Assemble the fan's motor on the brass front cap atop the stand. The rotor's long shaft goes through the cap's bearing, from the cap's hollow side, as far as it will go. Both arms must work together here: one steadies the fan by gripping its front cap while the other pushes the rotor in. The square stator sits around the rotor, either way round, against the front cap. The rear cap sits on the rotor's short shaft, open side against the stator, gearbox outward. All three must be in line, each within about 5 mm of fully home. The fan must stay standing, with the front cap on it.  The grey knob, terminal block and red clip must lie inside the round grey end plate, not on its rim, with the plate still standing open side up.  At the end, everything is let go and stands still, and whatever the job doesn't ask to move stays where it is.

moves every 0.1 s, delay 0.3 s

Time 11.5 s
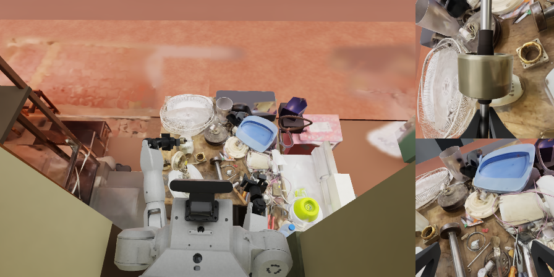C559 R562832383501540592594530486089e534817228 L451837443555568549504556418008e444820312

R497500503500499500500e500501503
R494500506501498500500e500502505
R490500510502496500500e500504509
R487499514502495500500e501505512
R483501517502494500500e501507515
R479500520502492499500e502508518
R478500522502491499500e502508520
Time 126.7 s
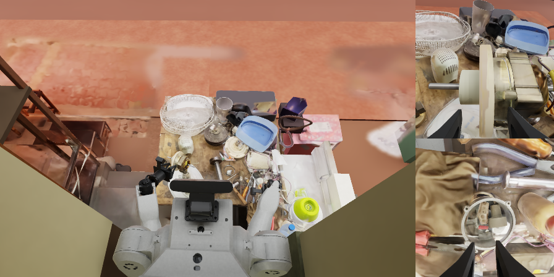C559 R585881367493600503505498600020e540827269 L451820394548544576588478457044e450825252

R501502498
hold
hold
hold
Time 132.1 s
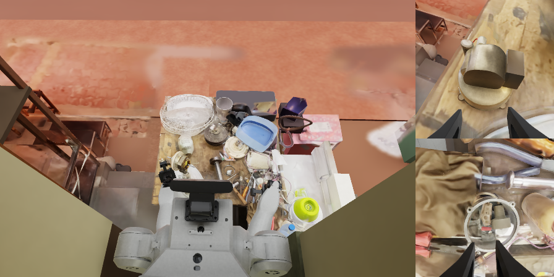C559 R585882366493600502505499600020e540827269 L425897420472563573593499536044e455827279

hold
hold
L500501503500501500540
L499502505500501500540
L498503507500502500533
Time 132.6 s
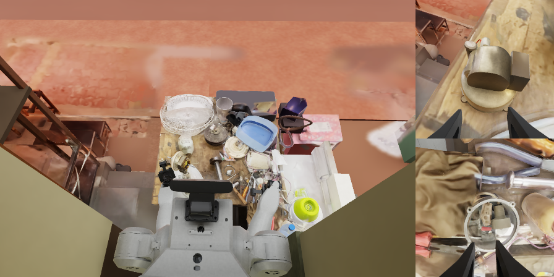C559 R585882366493600502505499600020e540827269 L424897420472563573593500537044e454827279

L498504508499502500513e482501506
L498503505499501500505e482501503
L495503504499502501500
L493503505
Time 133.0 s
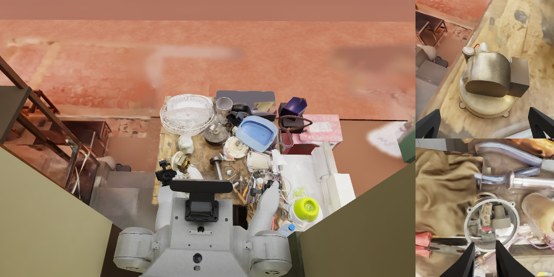C559 R585882366493600502505499600020e540827269 L425897423474563574594498534089e452827281

L497505505499502500500
L499504507
L498504507499502500500
L499505507e488499508
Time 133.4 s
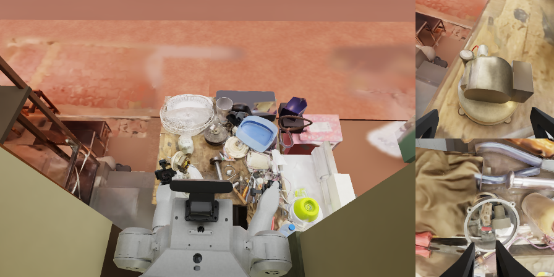C559 R585882366493600502505499600020e540827269 L423898425475563573595500533089e447827283

L499504507499502499500e487499507
L496504507499502500500
L494504506499502500500
L496505506
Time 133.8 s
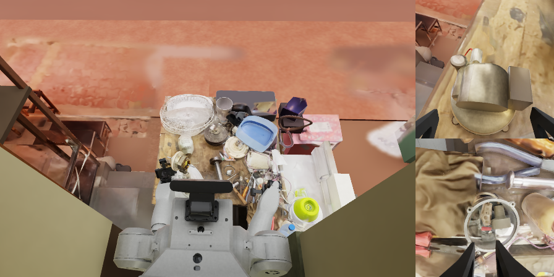C559 R585882366493600502505499600020e540827269 L425900428478564574596498529089e445827286

L498505506
L499505506
L500504507
L499504507
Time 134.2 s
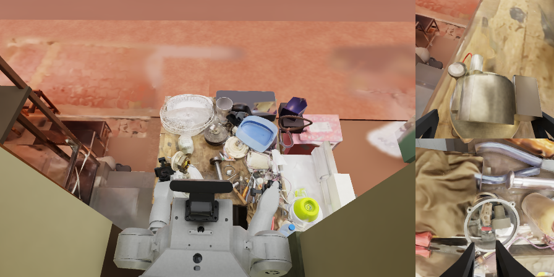C559 R585882366493600502505499600020e540827269 L422902430479564573596499528089e442827289

L499504507
L498504506
L498504506
L498505506
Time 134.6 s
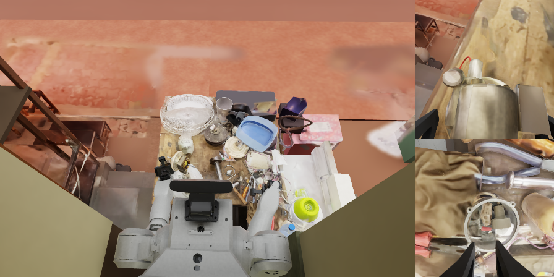C559 R585882366493600502505499600020e540827269 L421903432479564574596499528089e442826292

L499503504
L500501502
hold
hold
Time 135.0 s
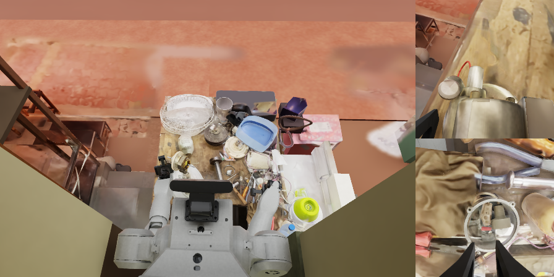C559 R585882366493600502505499600020e540827269 L421904434479564573596499528089e442825295

hold
L501502499500500500496
L501503498
L501503498500500500460
L501502499500500500460
L501501499500500500460
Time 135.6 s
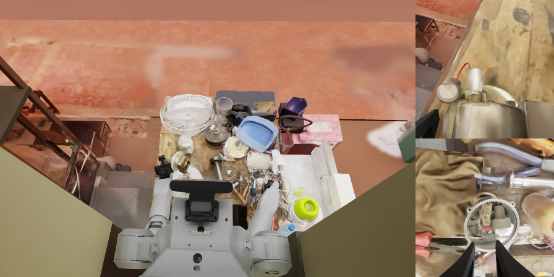C559 R585882366493600502505499600020e540827269 L421905434479564574596499528086e442825295

L501501499500500500460
L500501499500500500460
hold
hold
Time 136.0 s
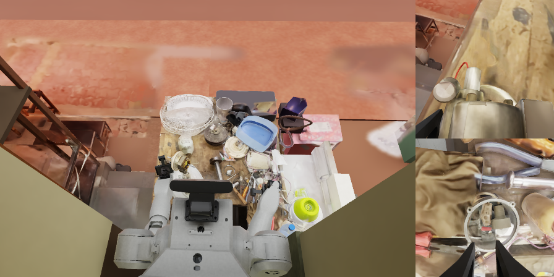C559 R585882366493600502505499600020e540827269 L421905434479564574596499528080e442825295

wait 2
L501497500
L501494500
L500489500
L500484501
L500474503
L499468503
L499474505
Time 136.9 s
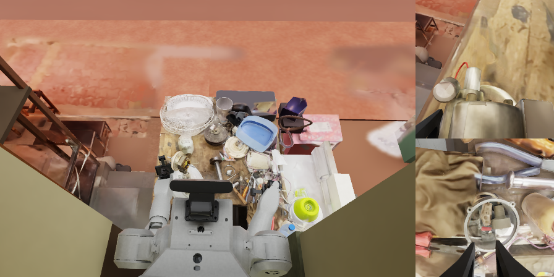C559 R585882366493600502505499600020e540827269 L421904433480566573596499527080e442826293

L498486505
L498496502
L498497501
L498497502
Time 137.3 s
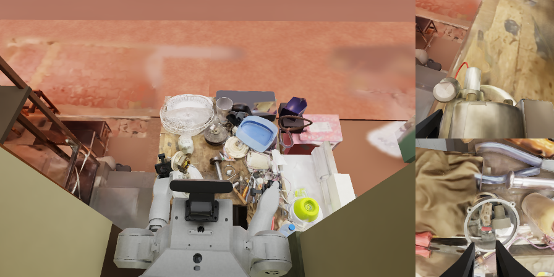C559 R585882366493600502505499600020e540827269 L422896433480565574596499527080e442826291

L499497502
L500497501
L500498501
hold
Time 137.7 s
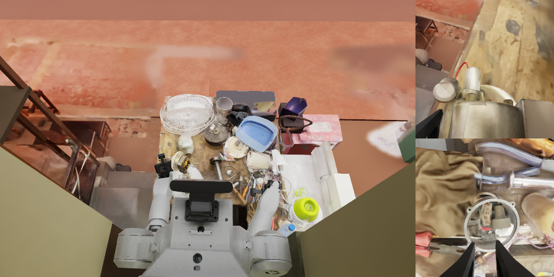C559 R585882366493600502505499600020e540827269 L422896433480565573596499527080e442826291

hold
hold
L500499500e500500499
L501496499e500501496
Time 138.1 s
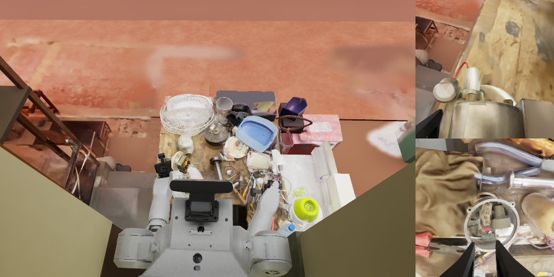C559 R585882366493600502505499600020e540827269 L422896434480565574596499527080e442826290

L502492496502501500490e501501492
L504487493503501501490e503502486
L505484490504501501490e504503481
L508480488505502501490e505503477
L508477485505502501490e506502473
L508473482506502501490e507502470
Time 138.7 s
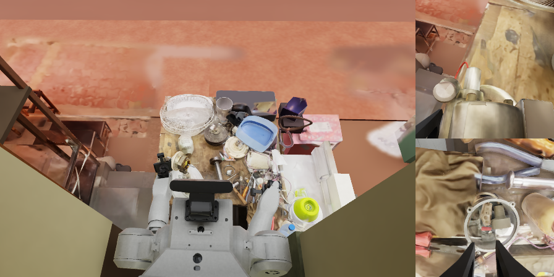C559 R585882366493600502505499600020e540827269 L421890433479561576596499527080e442827286

L510469480507502501490e508501467
L509465478507502501490e508500465
L507461476508502501490e508499464
L506457474508501502490e509498462
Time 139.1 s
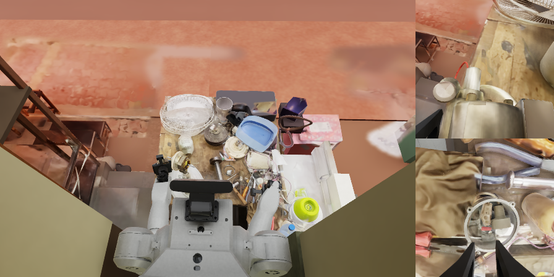C559 R585882366493600502505499600020e540827269 L422879426480555581597500525080e443827275

L505456471508501502490e509496461
L505455469508501502490e509495460
L503452468508501503490e509493461
L502450467508501503490e509492461
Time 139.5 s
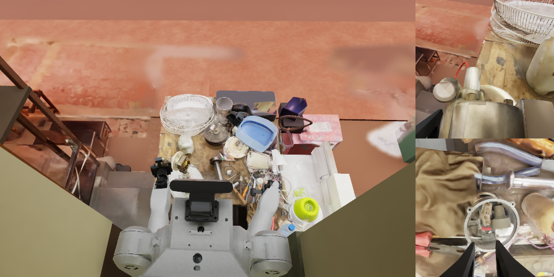C559 R585882366493600502505499600020e540827269 L424862417480545587597500523080e445827262

L502449467508500503490e509491463
L501450467507500503490e509490464
L501451468507500503490e509489466
L500453469506500503490e508489468
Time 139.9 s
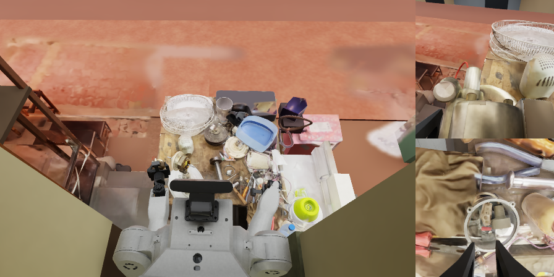C559 R585882366493600502505499600020e540827269 L424841405479533592598501522080e448824247

L500455470506500503490e507489470
L500459472505500503490e507489473
L500464475504500503490e507490477
L501469479504500503490e506491481
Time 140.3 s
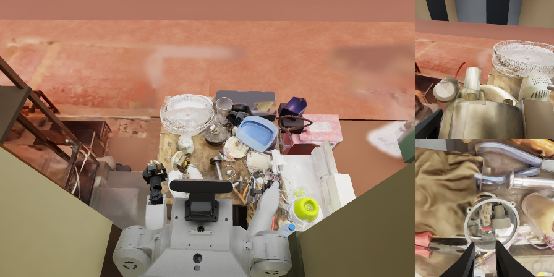C559 R585882366493600502505499600020e540827269 L423822394478524595597504522080e450820235

L501475483503500502490e505492484
L501482487502500501490e504494488
L500490492e503496493
L501496497e502498497
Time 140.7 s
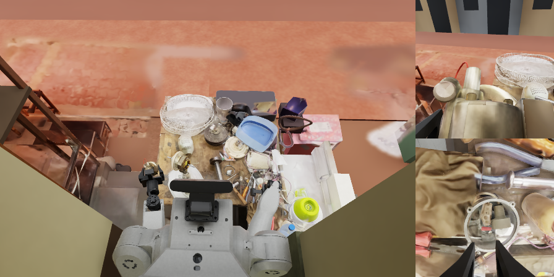C559 R585882366493600502505499600020e540827269 L423809385477518596597506523080e451817228

L501500499
hold
hold
hold
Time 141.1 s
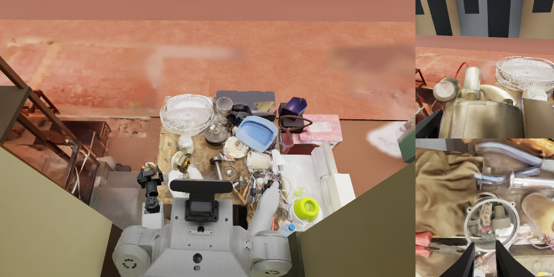C559 R585882366493600502505499600020e540827269 L422806384476517596597507523080e452816226

L503499501501501501490e502500500
L509498504501503502490e501501502
L517496508501506504490e500502505
L526494514501510506490e499504509
L534491518501513508490e497506513
L540490520502515510490e497508516
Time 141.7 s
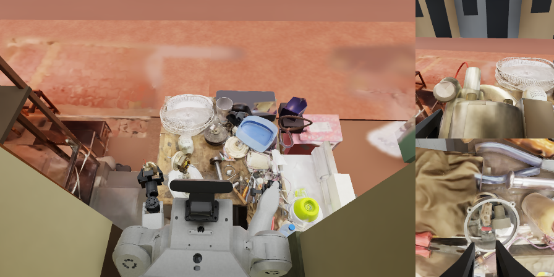C559 R585882366493600502505499600020e540827269 L425805385479515597598510519080e452817227

L547491520502517512490e496508518
L553493520501519514490e495509520
L557495518499521517490e494509523
L559497516499521519490e494510525
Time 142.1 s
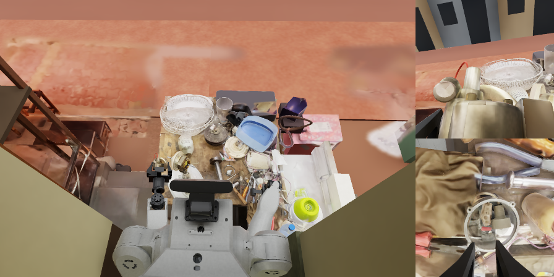C559 R585882366493600502505499600020e540827269 L442802391498512599597523499080e452819232

L559500513499522520490e494510526
L559506510497522521490e493509527
L554510507496521523490e493509529
L550513504495520524490e493508529
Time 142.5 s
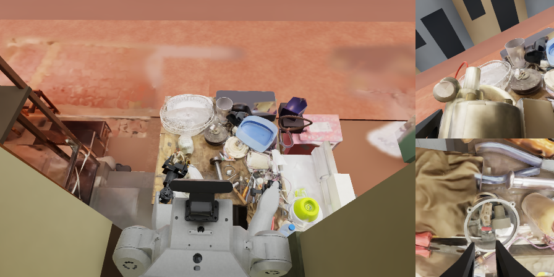C559 R585882366493600502505499600020e540827269 L467802396526518595583547469080e451822240

L542516501494518526490e493507530
L535519499493516527490e492507530
L526520498493514527490e492506530
L516519499493511527490e493505530
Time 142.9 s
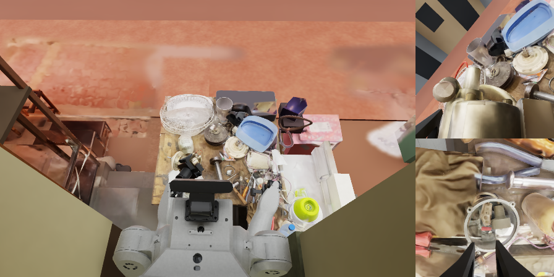C559 R585882366493600502505499600020e540827269 L489809395543539581548567443080e449825250

L508518498493509528490e493504529
L502515498493506527490e493503529
L496512499493504526490e493502528
L490508500494502525490e493502526
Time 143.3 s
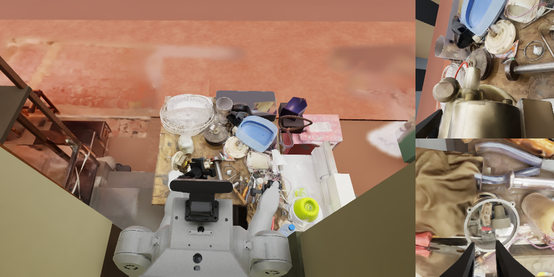C559 R585882366493600502505499600020e540827269 L497818392536564568507570429080e447827261

L487504500495500523490e493501524
L485501499496498521490e493500522
L485499499497497519490e494500519
L485498500497496517490e495500517
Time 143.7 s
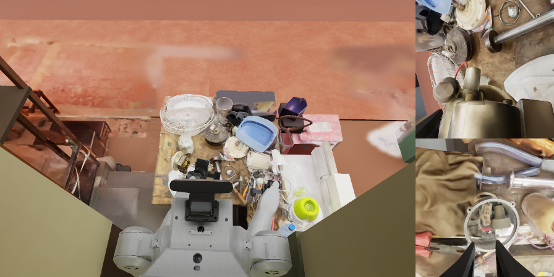C559 R585882366493600502505499600020e540827269 L493822390511580559480560423080e445828271

L487497500498496513490e496500515
L489495500499497510490e496499512
L491496500500497508490e497500509
L495498501500498505490e498500506
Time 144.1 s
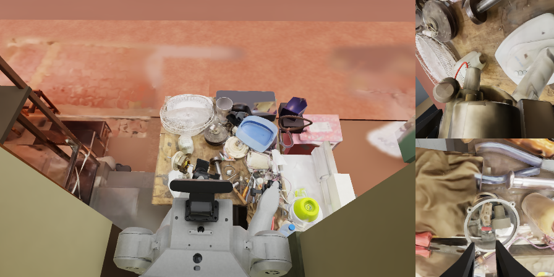C559 R585882366493600502506499600020e540827269 L488822389489583555470550419080e443828277

L499500502e499500504
L499501502
L499501501
hold
